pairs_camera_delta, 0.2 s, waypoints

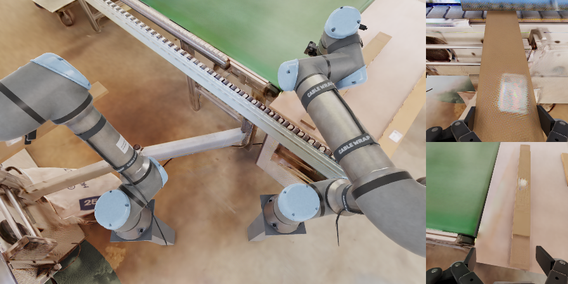R 419 -305 845, 31 -2 95, 84 48 -27, 87. L -832 -18 975, -45 79 42, -73 -60 33, 87. Camera 962, -1 -48 -88

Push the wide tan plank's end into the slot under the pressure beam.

R: position x=+0 y=+0 z=+0 grip=+1 | L: position x=+0 y=+0 z=+0 rotation rx=+0.1 ry=+0.0 rz=+0.0 grip=+1
